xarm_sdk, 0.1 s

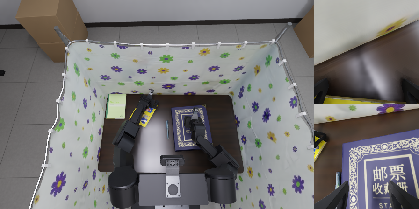R 411 -153 169, 64 16 -75, 0 -98 -21, 52. L 622 108 15, 55 -26 -79, -45 -89 -2, 97. Camera 26 51 1289, 40 1 -92, -1 -100 -1
right.set_servo_cartesian([410.6, -152.9, 169.1, -164.6, -39.1, -9.6])
right.set_gripper_position(440)
left.set_servo_cartesian([621.6, 108.2, 14.7, -178.2, -37.7, -27.8])
left.set_gripper_position(828)

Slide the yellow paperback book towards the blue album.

right.set_gripper_position(439)
left.set_servo_cartesian([592.0, 126.7, 7.2, -179.3, -33.7, -22.7])
left.set_gripper_position(836)
